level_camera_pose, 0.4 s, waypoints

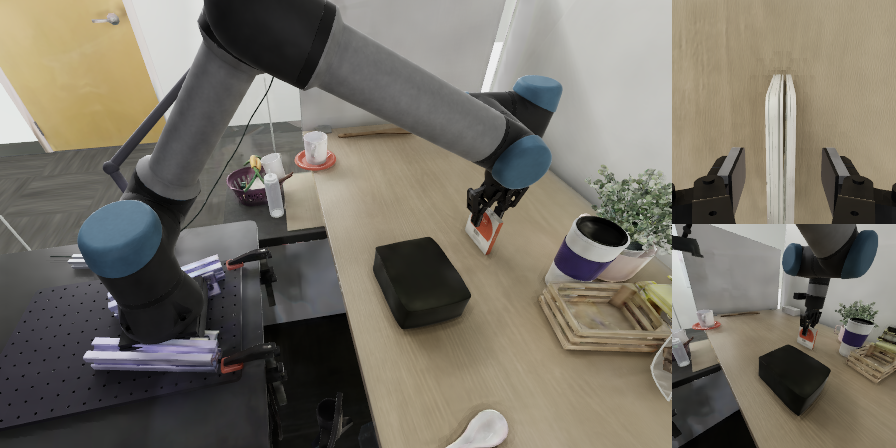R 344 497 580, -1 100 0, 97 1 26, 43. Camera 577, 0 67 75, 100 0 0
R586624395499600500597501526043

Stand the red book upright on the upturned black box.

R586625394499600500597501526043
